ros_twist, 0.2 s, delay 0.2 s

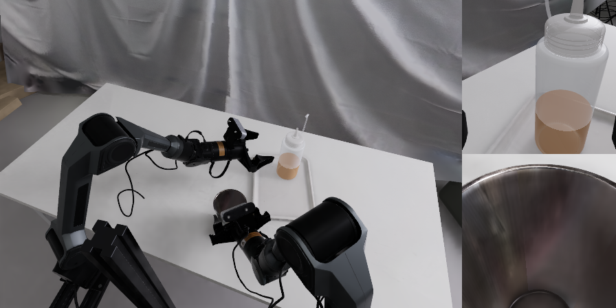R 248 2 70, 62 64 -46, 72 -70 0, 77. L 460 -15 137, 66 -70 -27, -73 -68 -1, 99. Camera -108 -143 748, 62 25 -75, 37 -93 0

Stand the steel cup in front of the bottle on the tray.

right_twist: {linear: {x: -0.002, y: 0.001, z: 0.041}, angular: {x: 0.00, y: 0.00, z: 0.00}}
right_gripper: {position: 0.036}
left_twist: {linear: {x: 0.011, y: 0.057, z: 0.060}, angular: {x: -0.01, y: -0.02, z: 0.13}}
left_gripper: {position: 0.099}
